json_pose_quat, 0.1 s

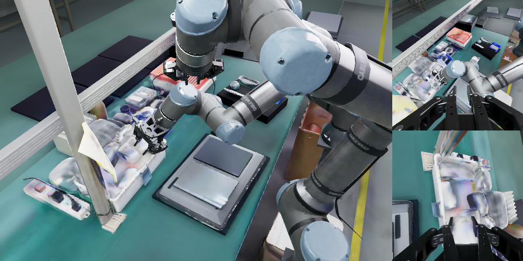R 648 227 171, 53 17 -83, 85 -14 51, 42. L 413 265 542, 33 -52 -78, -85 -53 0, 26. Camera 108 835 936, 35 -67 -66, -89 -45 -1
{"right": {"position": [0.648, 0.227, 0.171], "rotation": [0.122, 0.707, 0.645, 0.264], "gripper": 0.042}, "left": {"position": [0.413, 0.265, 0.542], "rotation": [0.157, 0.826, -0.458, 0.288], "gripper": 0.026}}

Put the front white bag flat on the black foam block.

{"right": {"position": [0.648, 0.225, 0.171], "rotation": [0.121, 0.708, 0.643, 0.264], "gripper": 0.002}, "left": {"position": [0.413, 0.266, 0.542], "rotation": [0.157, 0.826, -0.458, 0.287]}}
